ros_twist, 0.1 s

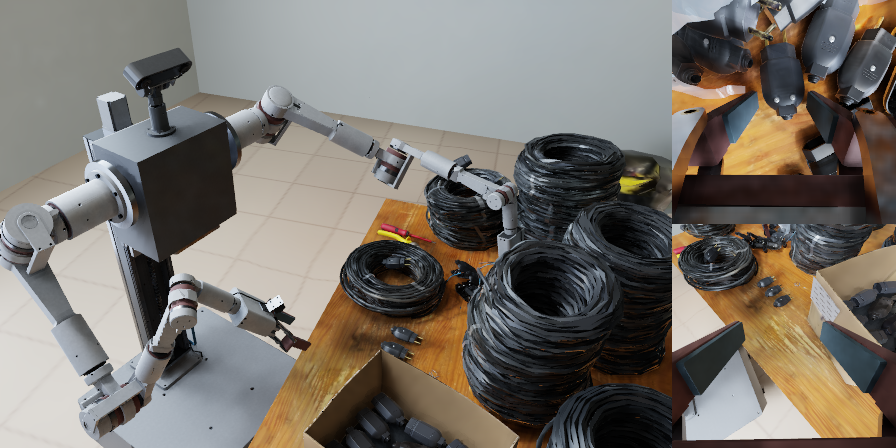R 529 -85 234, 33 62 -71, 88 -47 0, 77. L 786 591 17, 23 -4 -97, -16 -99 1, 55. Base. Camera 1114 -761 1133, -48 67 -56, 81 59 0

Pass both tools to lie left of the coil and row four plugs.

right_twist: {linear: {x: 0.000, y: 0.000, z: 0.000}, angular: {x: 0.00, y: 0.00, z: 0.00}}
right_gripper: {position: 0.078}
left_twist: {linear: {x: 0.000, y: 0.000, z: 0.000}, angular: {x: 0.00, y: 0.00, z: 0.00}}
left_gripper: {position: 0.053}
cmd_vel: {linear: {x: 0.000, y: 0.000}, angular: {z: 0.00}}
